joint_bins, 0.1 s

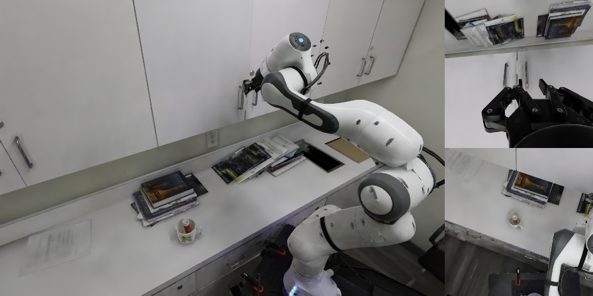R joints -15 -39 -8 -117 -13 125 9, 424 -235 671, 62 -37 -69, 51 86 0, 46. Camera -58 636 1056, 48 -67 -56, -81 -59 0

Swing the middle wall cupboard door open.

129 128 128 128 128 127 128 133
